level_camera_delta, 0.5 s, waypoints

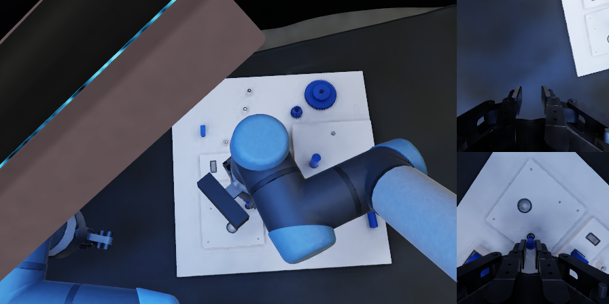R 40 998 262, 0 100 0, -66 0 75, 12. L -220 860 165, 2 100 10, 98 0 -19, 27. Camera 1058, 0 94 33, 100 0 0

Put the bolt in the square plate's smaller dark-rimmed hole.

R500504499500500500488 L500500500500500500501
